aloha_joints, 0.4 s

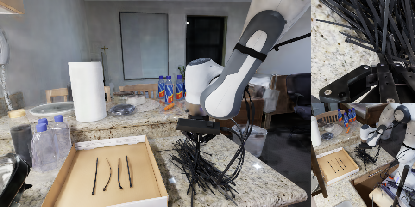R joints -1 2 3 -148 -32 158 78, 485 4 64, 19 -20 -96, 72 69 0, 3. Camera 9 422 394, 87 -43 -24, -45 -90 -2
[-0.023, 0.035, 0.056, -2.575, -0.561, 2.752, 1.357, 0.04]

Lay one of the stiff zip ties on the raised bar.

[-0.039, 0.064, -0.002, -2.480, -0.682, 2.736, 1.399, 0.00]
